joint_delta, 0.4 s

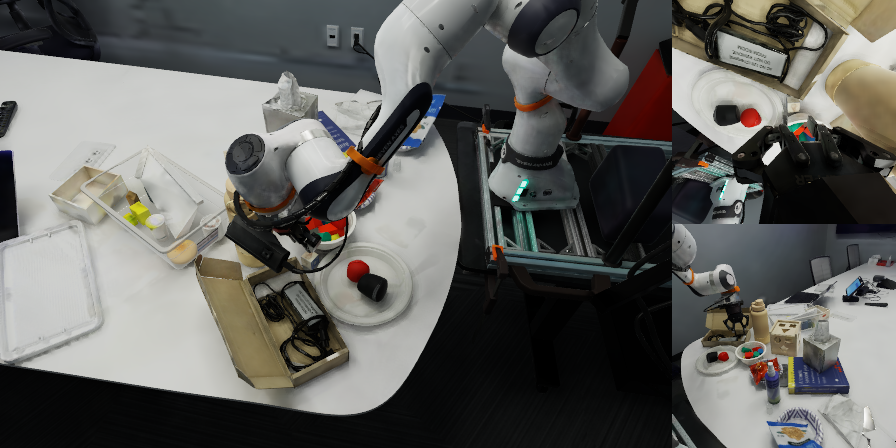R joints 52 36 -17 -98 1 116 155, 496 326 101, -14 -30 -94, 87 -49 3, 40. Camera 319 928 857, 11 -66 -74, -99 -16 0

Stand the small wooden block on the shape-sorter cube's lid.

R494514501518521495482501
